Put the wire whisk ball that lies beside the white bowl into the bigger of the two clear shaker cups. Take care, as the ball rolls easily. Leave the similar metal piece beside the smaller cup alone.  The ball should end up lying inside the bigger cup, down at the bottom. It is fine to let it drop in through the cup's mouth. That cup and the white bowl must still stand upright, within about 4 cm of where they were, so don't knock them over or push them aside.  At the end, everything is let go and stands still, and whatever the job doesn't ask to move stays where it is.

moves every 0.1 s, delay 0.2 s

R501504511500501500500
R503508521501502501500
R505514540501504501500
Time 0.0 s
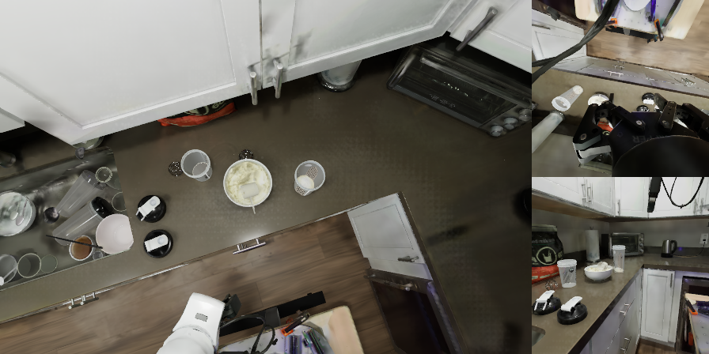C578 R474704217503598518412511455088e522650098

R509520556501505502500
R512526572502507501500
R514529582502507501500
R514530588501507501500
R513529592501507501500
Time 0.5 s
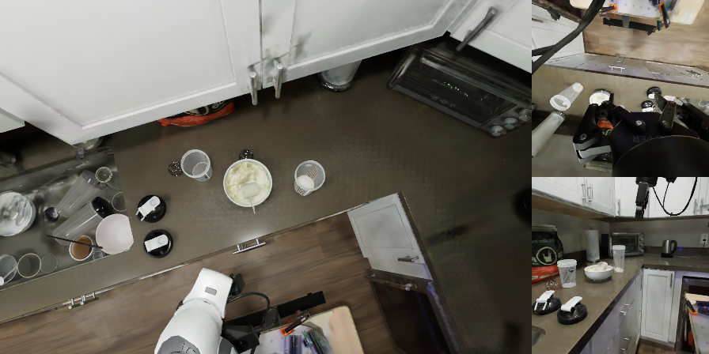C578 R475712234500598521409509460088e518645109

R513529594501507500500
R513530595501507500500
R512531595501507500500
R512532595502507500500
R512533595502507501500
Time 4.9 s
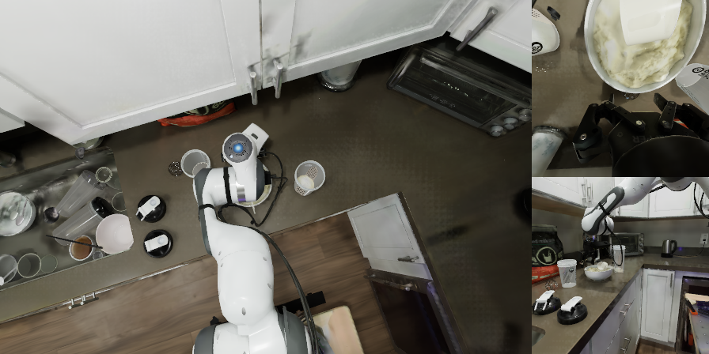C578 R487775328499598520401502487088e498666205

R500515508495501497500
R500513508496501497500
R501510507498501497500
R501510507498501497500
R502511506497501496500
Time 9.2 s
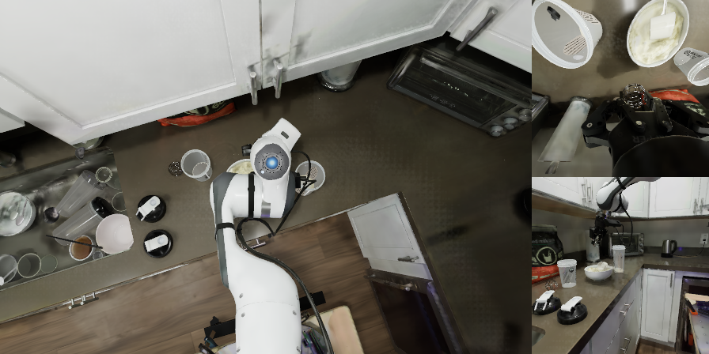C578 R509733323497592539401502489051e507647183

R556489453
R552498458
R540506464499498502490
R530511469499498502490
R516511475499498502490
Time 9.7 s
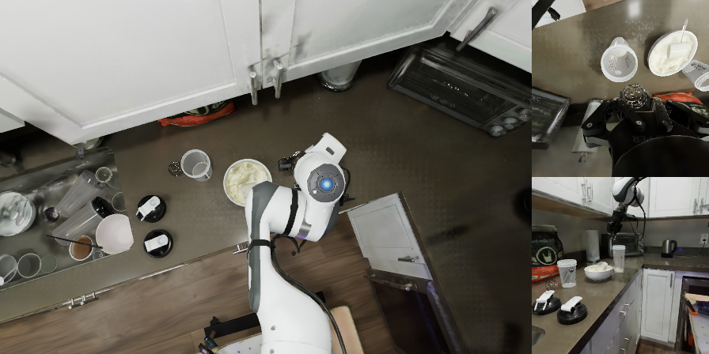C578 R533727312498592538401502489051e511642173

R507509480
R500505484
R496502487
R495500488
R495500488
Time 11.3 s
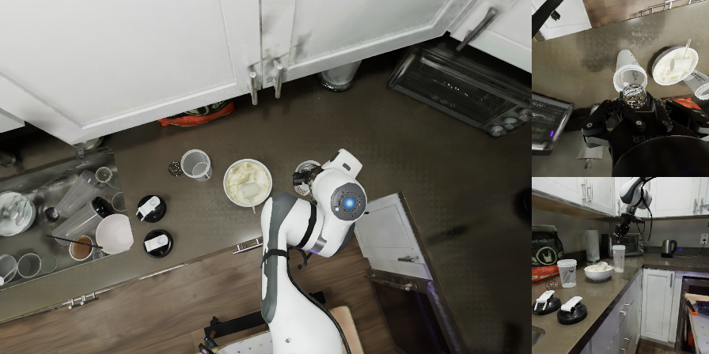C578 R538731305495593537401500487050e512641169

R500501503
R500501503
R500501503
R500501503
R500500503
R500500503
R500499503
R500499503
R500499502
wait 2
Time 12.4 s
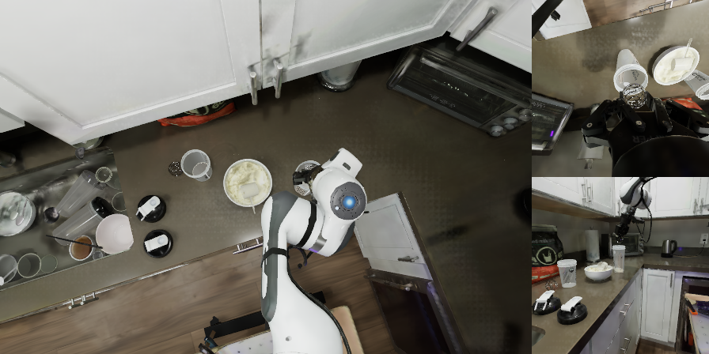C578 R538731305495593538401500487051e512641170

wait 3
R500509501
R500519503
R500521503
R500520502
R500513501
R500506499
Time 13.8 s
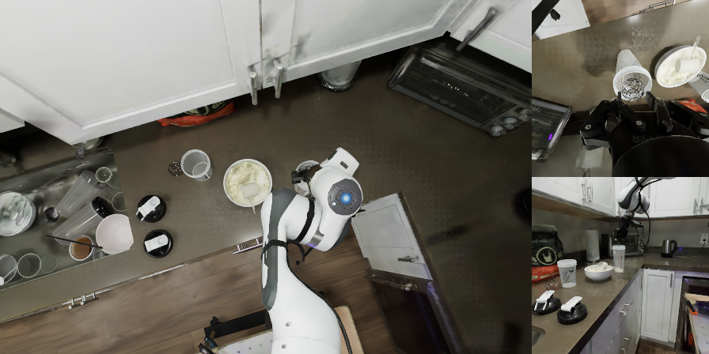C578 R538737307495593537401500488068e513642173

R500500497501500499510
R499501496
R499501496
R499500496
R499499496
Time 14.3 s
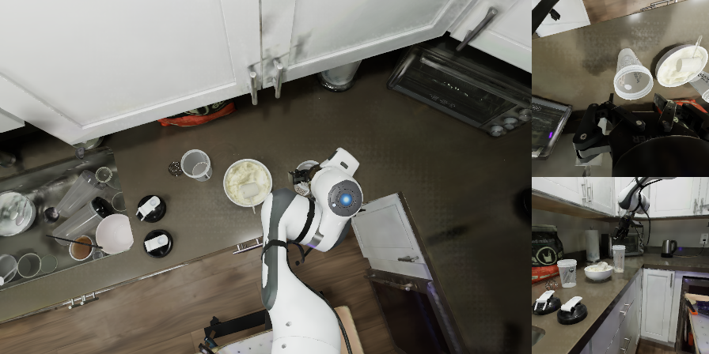C578 R538737307495593538401500487088e513642173

R499498497
R499498498
R500499500
R501486495
R502473489
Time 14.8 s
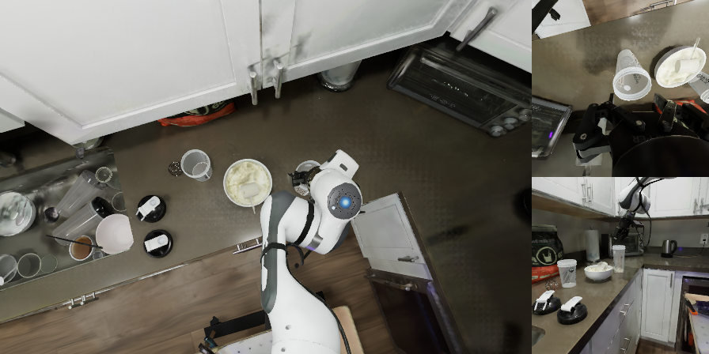C578 R538737306495592538401500487088e513641171

R503461484
R503455477
R504462478497501501500
R504472481497501501500
R503486486497501501500
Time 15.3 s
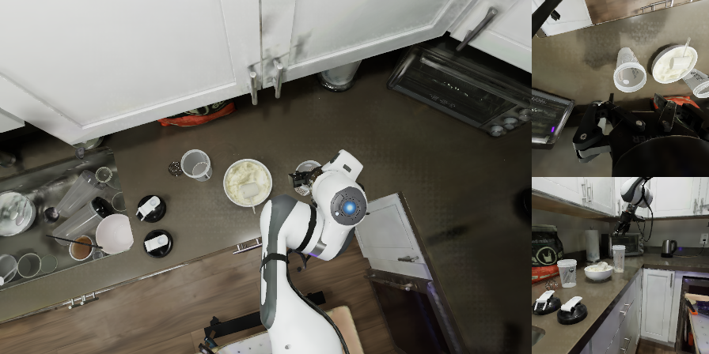C578 R538724303495591540401501486088e512640166

R503497491496501500500
R503503494496501500500
R503504496496501500500
R503503496497502500500
R503502497497502500500
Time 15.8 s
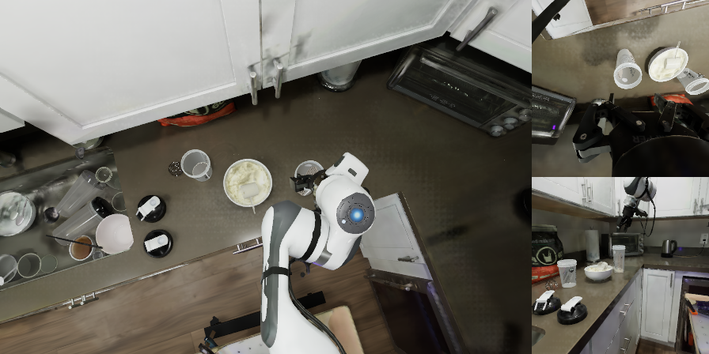C578 R538720300495592540401500486088e512638161

R503502498
R502500499
R502499501
R501498502
R500498503
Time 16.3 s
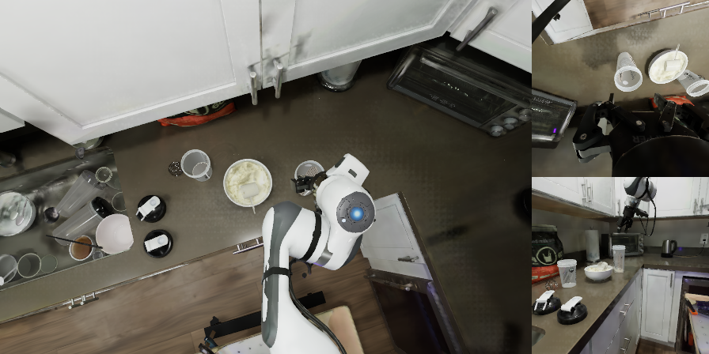C578 R539721299495593538401500487088e512638161

R500498503
R499499503
R499500503
R499501502
R499502502
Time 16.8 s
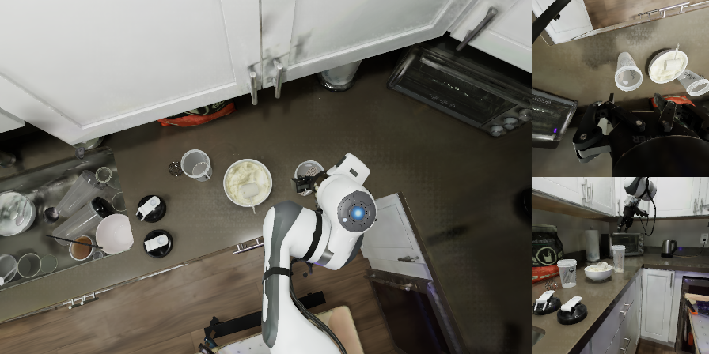C578 R539720299495593538401500488088e512638161

R499502502
R500502502
hold
hold
hold
hold
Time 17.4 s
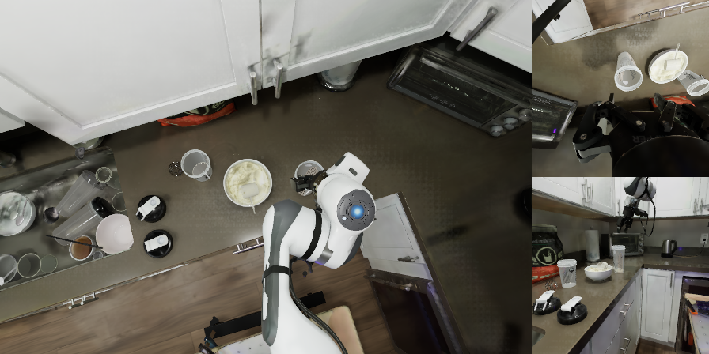C578 R539721300495593537401500487088e512638162

hold
hold
hold
hold
hold
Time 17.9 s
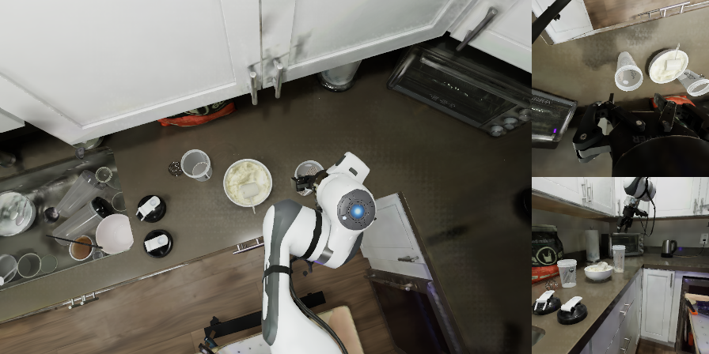C578 R539721300495593537401500488088e512639162

hold
hold
hold
hold
hold
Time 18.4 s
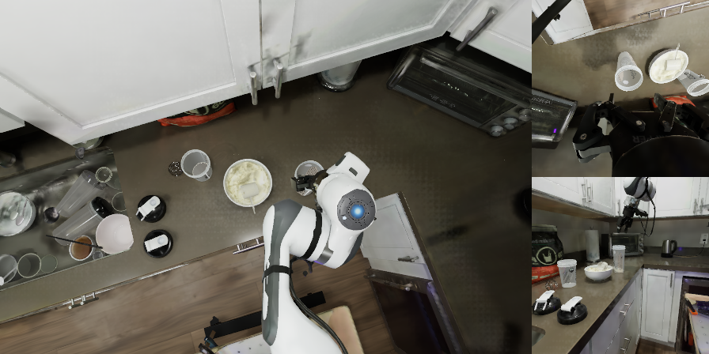C578 R539721300495593537401500488088e512639162

hold
hold
hold
hold
hold
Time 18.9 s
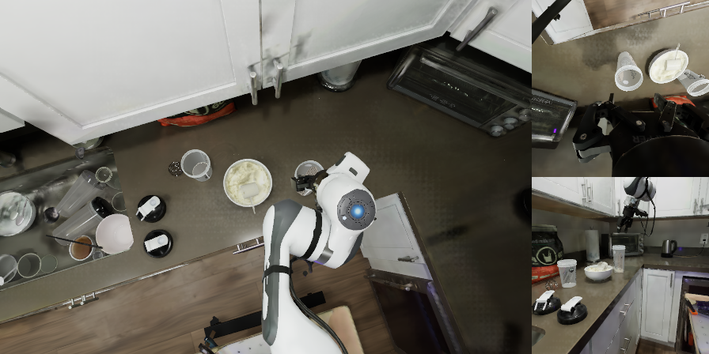C578 R539721300495593537401500488088e512639162

done
